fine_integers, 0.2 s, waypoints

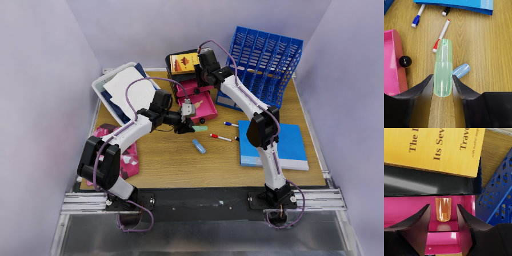R 528 -20 175, 73 19 -65, 26 -96 2, 37. L 286 32 149, 4 -89 -45, -100 -6 1, 26. Camera -164 42 953, 48 -1 -87, -1 -100 0
52763,-2004,17482,-27444,-3764,-12639,3674,28602,3228,14901,15962,-14960,9725,2563

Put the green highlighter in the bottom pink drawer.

52135,-1994,18949,-27489,-3772,-12770,3716,28491,2958,15825,15490,-15109,9727,0
